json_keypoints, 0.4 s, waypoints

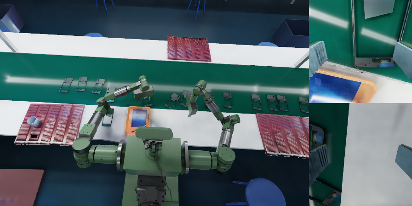R 443 -269 53, 0 0 -100, -99 -17 0, 86. L 524 97 37, -2 -1 -100, 32 -95 0, 86. Camera -193 2 1247, 50 1 -87, 5 -100 2
{"right": {"points": [443.5, -268.8, 172.6, 495.4, -260.0, 52.4, 390.9, -278.1, 52.8]}, "left": {"points": [526.9, 98.7, 156.6, 541.3, 47.1, 36.9, 507.4, 147.4, 36.4]}}

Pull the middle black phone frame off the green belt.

{"right": {"points": [443.4, -268.8, 172.6, 494.9, -260.0, 52.4, 391.2, -278.0, 52.8]}, "left": {"points": [531.4, 75.0, 155.2, 547.5, 23.8, 35.5, 512.6, 123.9, 34.9]}}
